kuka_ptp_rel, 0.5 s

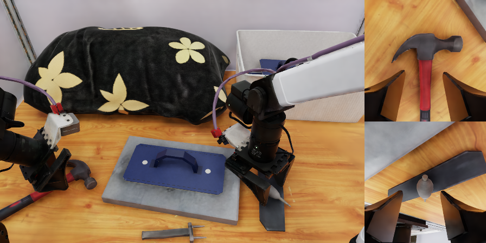R joints 30 98 55 -50 0 -16, 205 -197 27, -4 -2 -100, 73 -69 -2, 65. L joints 11 71 30 -28 31 55, 228 285 35, 39 -45 -80, -76 -65 0, 65. Camera -155 -23 549, 75 4 -67, 3 -100 -2

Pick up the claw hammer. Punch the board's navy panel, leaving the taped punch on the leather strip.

R: PTP_REL {A1 0.08, A2 0.50, A3 -1.23, A4 1.84, A5 -0.19, A6 0.02}
R: GRIP(66.3)
L: PTP_REL {A1 -0.24, A2 0.24, A3 -1.55, A4 1.98, A5 -0.08, A6 -0.28}
L: GRIP(66.0)
